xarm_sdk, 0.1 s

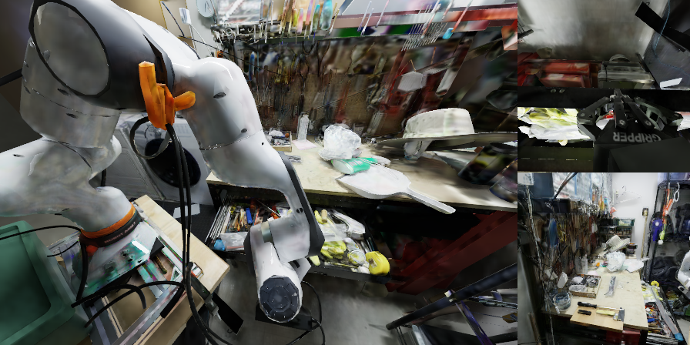R 265 -427 -181, 44 20 -88, -45 89 -2, 2. Camera 30 -523 442, 64 49 -59, 59 -81 -2
arm.set_servo_cartesian([264.5, -427.0, -181.1, -178.9, 28.9, -152.7])
arm.set_gripper_position(15)

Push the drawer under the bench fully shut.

arm.set_servo_cartesian([343.5, -380.2, -173.3, -179.9, 30.0, -153.3])
